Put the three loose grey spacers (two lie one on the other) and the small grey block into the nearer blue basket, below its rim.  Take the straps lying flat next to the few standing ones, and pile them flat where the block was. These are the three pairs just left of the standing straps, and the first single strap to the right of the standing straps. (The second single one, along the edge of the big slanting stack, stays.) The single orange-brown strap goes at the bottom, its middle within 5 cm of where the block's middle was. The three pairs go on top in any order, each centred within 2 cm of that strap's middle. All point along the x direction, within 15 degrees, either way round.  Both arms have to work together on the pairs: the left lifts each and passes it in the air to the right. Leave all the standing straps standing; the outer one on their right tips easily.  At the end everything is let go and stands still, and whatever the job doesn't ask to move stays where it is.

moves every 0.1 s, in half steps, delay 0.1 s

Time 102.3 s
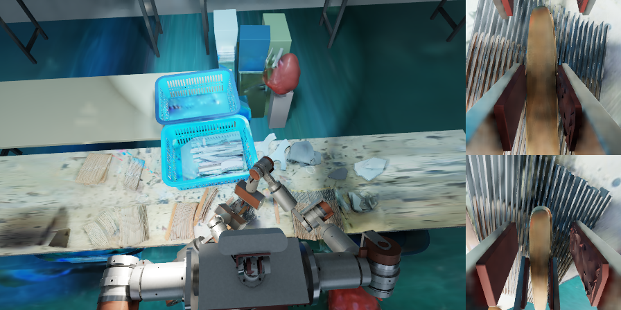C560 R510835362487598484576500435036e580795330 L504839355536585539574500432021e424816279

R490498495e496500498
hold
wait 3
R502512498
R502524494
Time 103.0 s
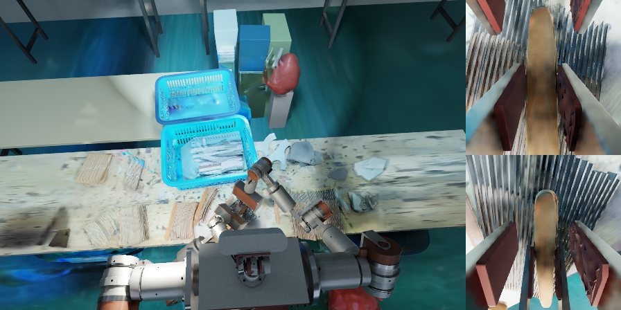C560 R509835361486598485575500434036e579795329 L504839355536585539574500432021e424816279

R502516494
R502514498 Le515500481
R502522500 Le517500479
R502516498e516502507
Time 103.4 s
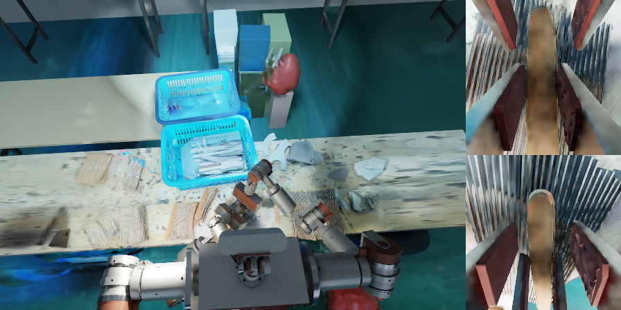C560 R509839361486598484575500433036e580796328 L504839356536585539574500432021e425816278

R502510498e517500511
R502512502
R500508502500500500464
R500502500500500500464 Le509500488
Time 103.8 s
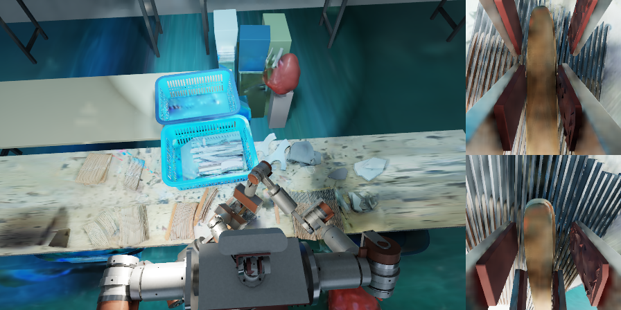C560 R510841361486598485575500433029e582797329 L504839356536585539574500432021e426816277

R500500500500500500481 Le509500488
R500500500500500500481
R502500498500500500481
L500500502500500500514
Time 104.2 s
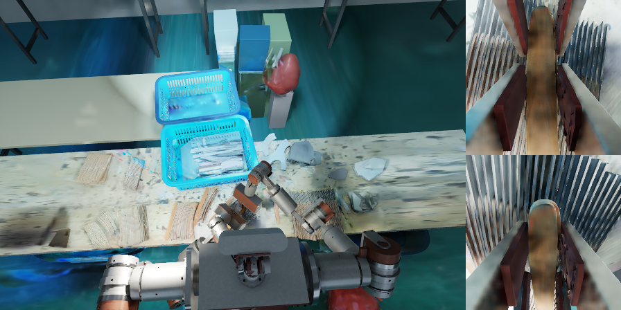C560 R509842361486598485574500433021e582797329 L504839356536585539574500432021e427816276

L500500502500500500510
hold
hold
hold
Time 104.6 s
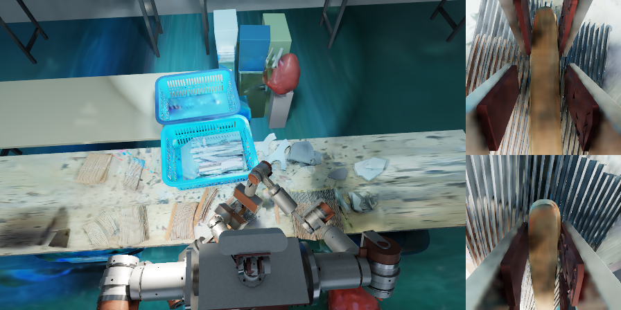C560 R510842361486598485574500433021e582796329 L504839356536584540574500433031e427816276

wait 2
R498492502 L502490500
R496484502 L504478500
R496484500 L504474502
R496486500 L504474502
R498486500e505490516 L502472500
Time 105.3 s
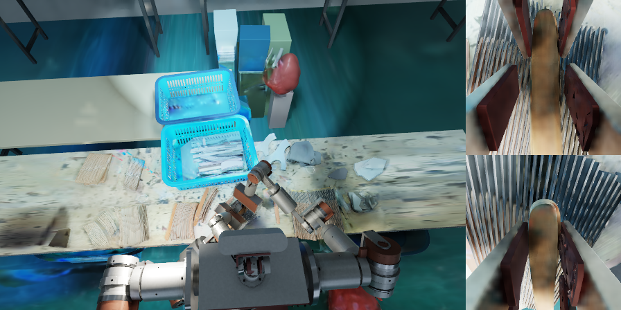C560 R510840361486598485575500434021e581796329 L504836356535585539574500433031e429815277

R498484500e507490518 L500470500
R500484500 L500470502
R500492500 L502484502
L500496500
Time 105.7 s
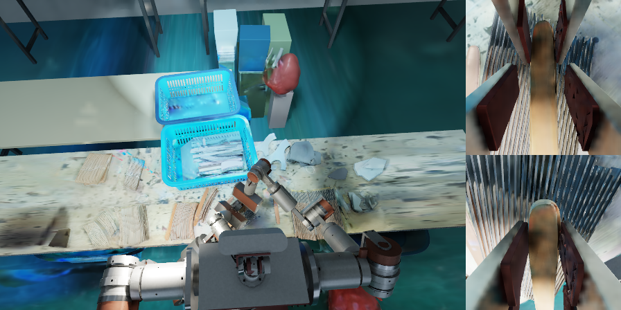C560 R509836360486598485575500434021e582794332 L505830356535585539574500433031e432815279

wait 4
R504500502e502500502
R516504509500492498490e508500504
R531510520502484498490e516498509
R545512528502480498490e525500511
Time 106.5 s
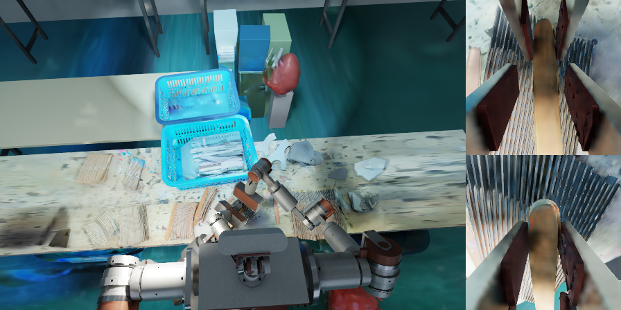C560 R512837362488598484579500438021e584794333 L505830356535585539574500433031e432815280

R556514535502474498490e531498514
R566516540502470498490e535498516
R574516542500468498490e539496516
R578514544500466498490e541494518
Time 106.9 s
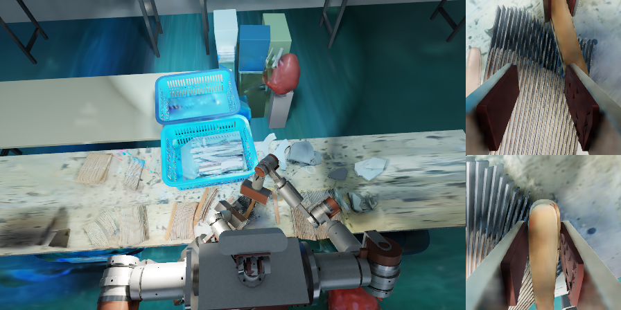C560 R523840369492598484589500455021e590794335 L505830356535585539574500433031e432815280

R582514542500466498490e543494518
R582512540498466500490e545494516
R578508536498468500490e541492514
R572506532498472500490e539494512
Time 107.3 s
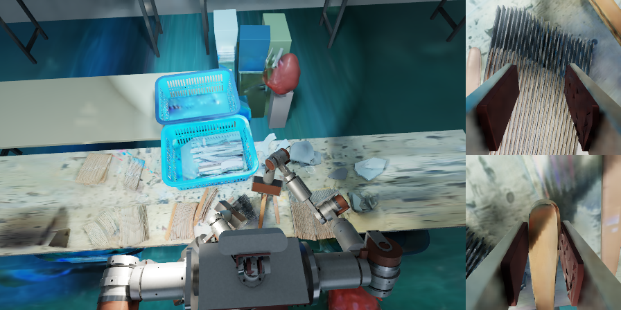C560 R542843378498598481599499484021e599792339 L505830356535585539574500433031e432815280

R565506527498474500490e534494510
R555504523498478500490e528494507
R541502516498486502490e522496505
R524500509500492502490e514498503
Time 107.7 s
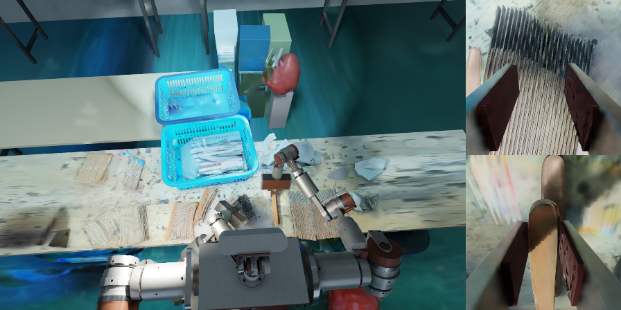C560 R553844383500598479600500500021e605791341 L505830356535585539574500433031e432815280

R510500505e506498502
hold
hold
hold
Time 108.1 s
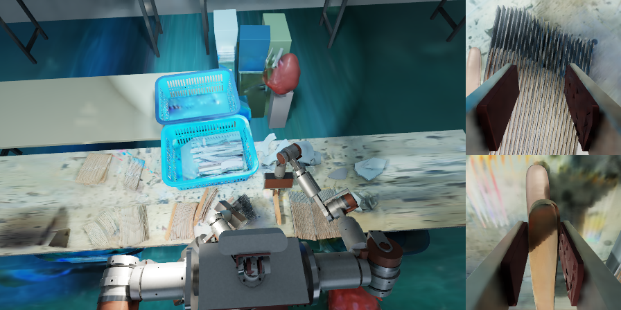C560 R555844384500598479600500502021e606791341 L505830356535585539574500433031e432815280

hold
R500508508
R497516516
R497512514
R497512512
R497518514
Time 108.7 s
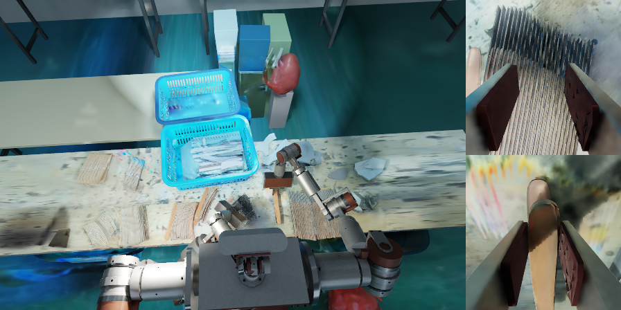C560 R554846386500598479600500502020e606790342 L505830356535585539574500433031e432815280

R498520508
R500520500
R500512496500500500517
R500504498500500498517
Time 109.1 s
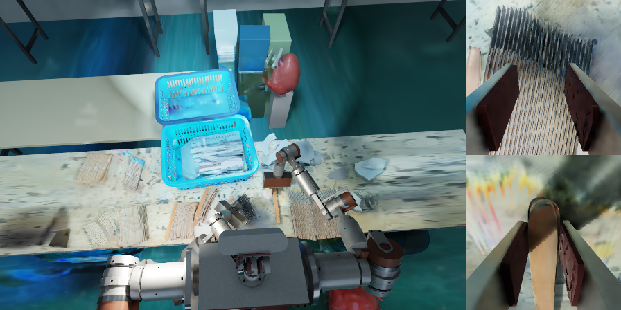C560 R554850387500598479600501502026e605790342 L505830356535585539574500433031e432815280

R500500500500500498510
hold
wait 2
R498488502
R498478502
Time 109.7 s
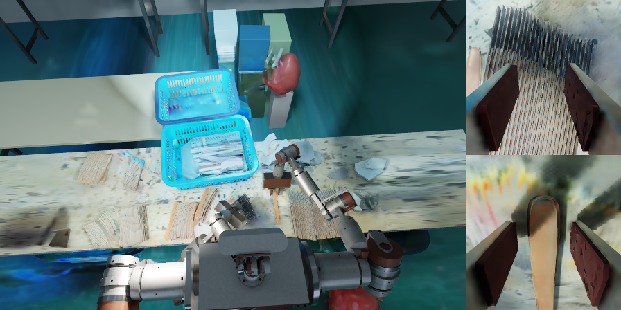C560 R554850387501598479600500503037e605790342 L505830356535585539574500433031e432815280

R498480502
R502484496
R507484488e499508490
R505482488e497508490
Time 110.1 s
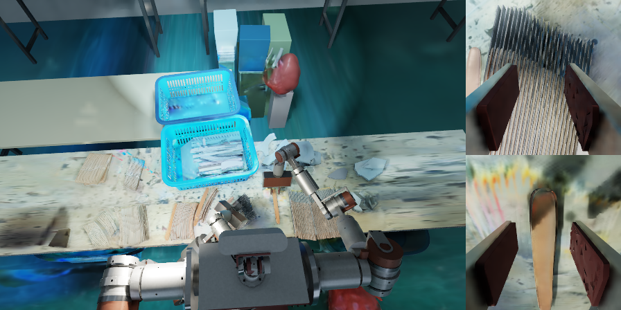C560 R554846387501598480600499503037e605790342 L505830356535585539574500433031e432815280

R503482488
R503480488
R501478488
R500488494
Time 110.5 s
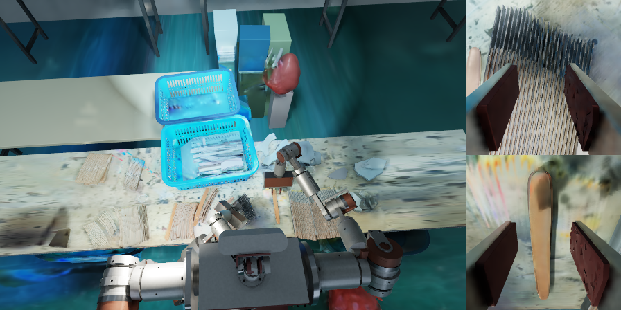C560 R555841385501598480600499503037e605791341 L505830356535585539574500433031e432815280

hold
hold
hold
L475512517500494500500e484504501
L409542555498478500500e442508507
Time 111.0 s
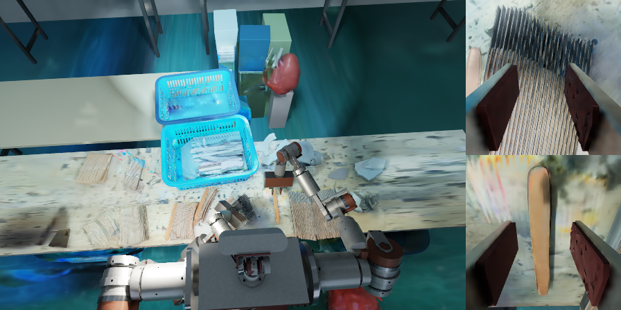C560 R555840384501598480600499503037e605791341 L503831357535585539575500434031e427815280

L331562597496460502500e395510516
L283554619498452502500e375504521
L288530611504456500500e383496520
L352510574506472500500e419494512
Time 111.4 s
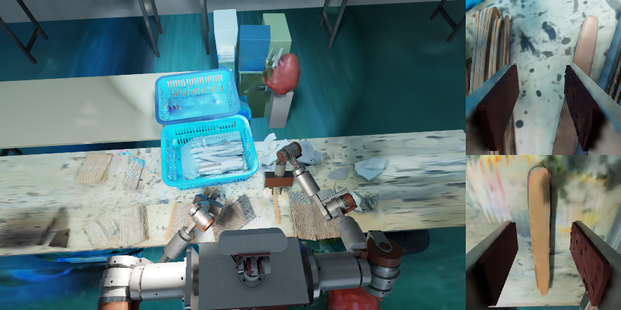C560 R555840384501598480600499503037e605791341 L463842379521585548592499461031e411816283

L438500531502490500500e468496506
L490498505
hold
hold
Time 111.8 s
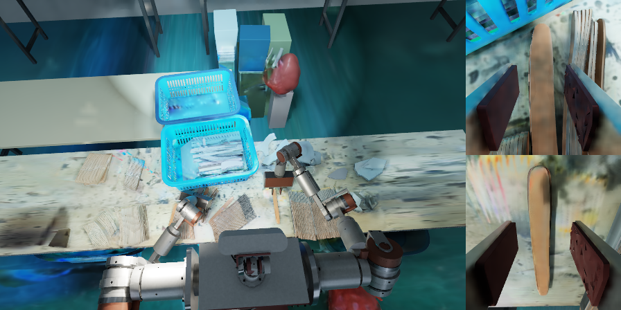C560 R555840384501598480600499503037e605791341 L455842383519585550594500465031e403815284

hold
L500506508500500500469
L499510514500500500469
L501510514500500500488
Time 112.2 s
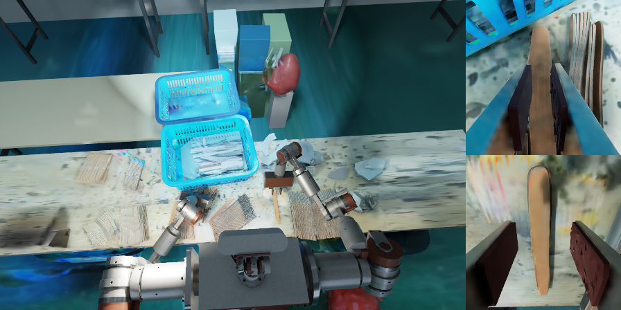C560 R555840384501598480600499503037e605791341 L455842384519585550594500465000e403815284

L503512512
L502518506
L498522502
L498520500
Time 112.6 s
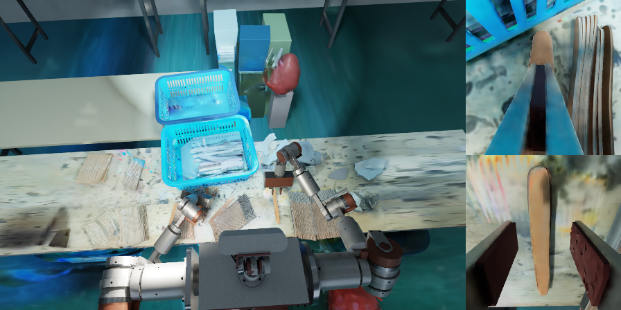C560 R555840384501598480600499503037e605791341 L456844386519584550594500465000e403815285

L498516500
L500514500
L496508502500498502500
L494502502500496502500
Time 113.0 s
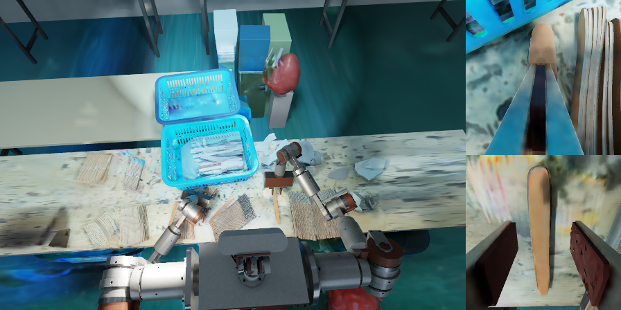C560 R555840384501598480600499503037e605791341 L456847387519584551594500465000e403815283

L492502502500494500500
L490502501
L496490502
L500480504
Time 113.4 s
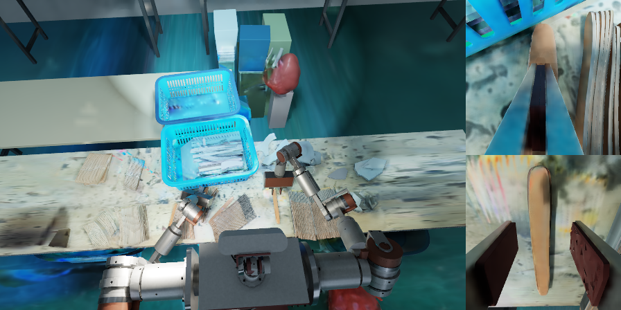C560 R555840384501598480600499503037e605791341 L454847387518584551595500468000e403815283

L502478500500498500515
L502480496500498500515
L502482494500500500522
L502482494500500500515
